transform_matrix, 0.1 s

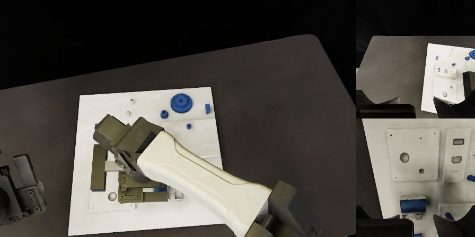R 338 -10 63, 4 7 -100, 98 -21 2, 74. L 336 252 210, 71 1 -70, -1 -100 -2, 74. Camera 146 -1 754, 44 -11 -89, -25 -97 -1
right matrix: 0.205 0.978 0.041 0.338 0.976 -0.207 0.073 -0.010 0.080 0.025 -0.997 0.063; gripper: 0.074
left matrix: 0.701 -0.006 0.713 0.336 -0.016 -1.000 0.008 0.252 0.713 -0.017 -0.701 0.210; gripper: 0.074

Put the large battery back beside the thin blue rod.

right matrix: 0.181 0.983 0.023 0.335 0.979 -0.182 0.094 -0.001 0.097 0.005 -0.995 0.051
left matrix: 0.702 -0.005 0.712 0.336 -0.015 -1.000 0.008 0.252 0.712 -0.016 -0.702 0.210
